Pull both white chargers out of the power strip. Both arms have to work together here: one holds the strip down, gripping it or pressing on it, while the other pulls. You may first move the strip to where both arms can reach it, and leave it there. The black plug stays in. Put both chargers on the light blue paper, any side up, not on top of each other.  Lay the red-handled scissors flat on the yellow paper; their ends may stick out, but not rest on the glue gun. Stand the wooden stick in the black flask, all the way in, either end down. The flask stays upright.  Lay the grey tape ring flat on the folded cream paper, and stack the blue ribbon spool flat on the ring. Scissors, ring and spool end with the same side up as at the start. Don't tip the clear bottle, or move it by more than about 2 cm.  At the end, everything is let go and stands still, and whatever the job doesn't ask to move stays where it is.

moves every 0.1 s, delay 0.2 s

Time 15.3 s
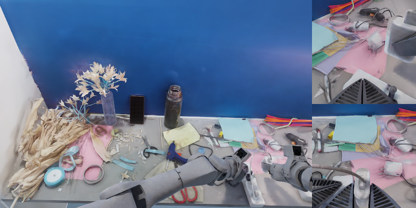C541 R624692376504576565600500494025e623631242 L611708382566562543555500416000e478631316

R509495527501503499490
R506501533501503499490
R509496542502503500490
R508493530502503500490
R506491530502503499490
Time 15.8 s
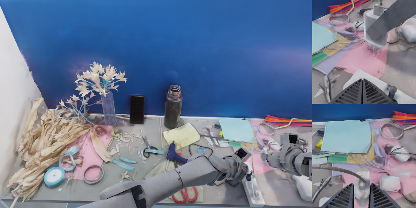C541 R628694389507577564599501489025e625631256 L611708382566562543555500416000e478631316

R499499534
R501495542502503500490
R504490531503503499490
R502492531503503499490
R500500534
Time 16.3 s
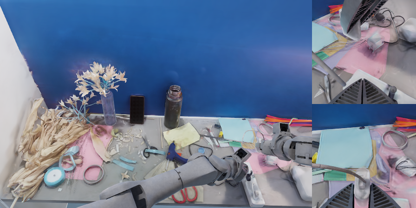C541 R628694404509577564599501486025e623631271 L611708382566562543555500416000e478631316

R499497542502503500490
R501493529
R499496528
R499502532500502499490
R496500539
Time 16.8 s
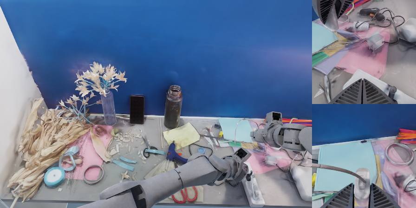C541 R627695418511575565598501483025e618633285 L611708382566562543555500416000e478631316

R498496527501502500490
R498498527
R499505532500502499490
R497502536501503500490
R498504532
